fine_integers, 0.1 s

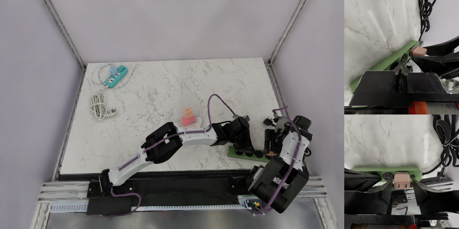R 140 -408 63, 32 -6 -95, -17 -99 1, 58. L 154 -329 44, 3 -79 -61, -22 -60 76, 0. Camera -193 18 956, 52 2 -86, -1 -100 -3
13996,-40796,6273,30526,-2625,5117,5827,15447,-32900,4400,22232,-2345,1622,0

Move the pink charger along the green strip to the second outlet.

13996,-40796,6273,30533,-2608,5113,1810,15249,-32292,2939,22682,-2383,1544,0
